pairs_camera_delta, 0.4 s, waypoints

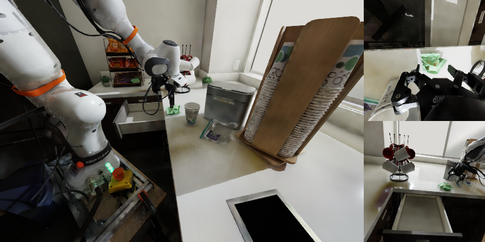R -72 -120 769, -7 62 78, -16 -78 60, 89. Camera 412, 1 -84 -55

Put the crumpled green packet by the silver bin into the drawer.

position x=+19 y=+3 z=+8 rotation rx=-1.2 ry=+1.1 rz=-0.4 grip=-1
